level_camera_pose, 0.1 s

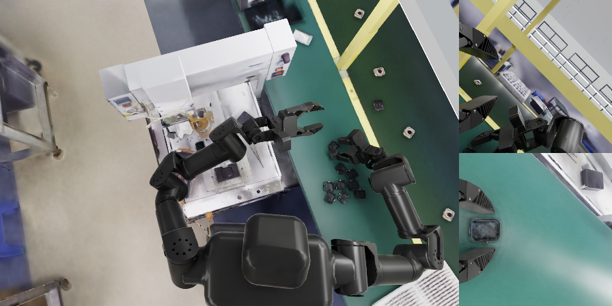R 442 1249 283, -41 82 40, 70 1 71, 55. L 301 965 321, 97 6 23, 12 71 -69, 60. Camera 1267, -1 98 20, 100 1 0
R611812321459582540570501571055 L575741330597506523512571431060

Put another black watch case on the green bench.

R611809320459582540570500572056
